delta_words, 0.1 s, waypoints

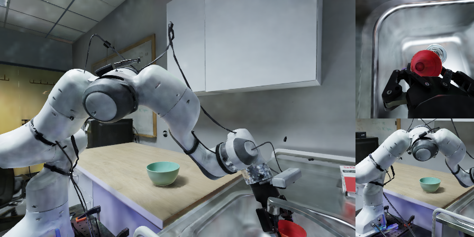R 321 374 487, 30 87 -40, -79 0 -61, 88. Camera 472, 0 4 100, 100 1 0

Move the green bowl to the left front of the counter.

R left 10 up 30 away 10 tipaway 0 open 1
